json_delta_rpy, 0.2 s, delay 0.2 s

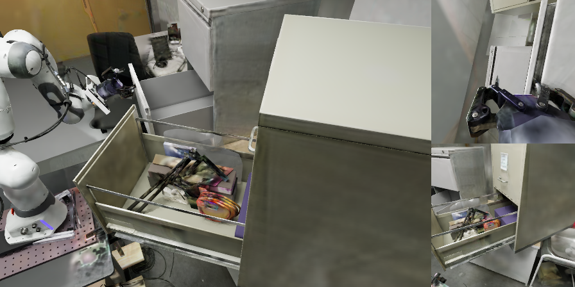R 480 315 375, 86 -28 42, 40 -14 -91, 88. Camera 391 -798 1022, 28 64 -71, 91 -41 -1

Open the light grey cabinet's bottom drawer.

{"arm": {"position": {"x": -4.5, "y": -0.2, "z": -1.2}, "rotation": {"roll": -0.2, "pitch": 0.3, "yaw": -0.1}}}
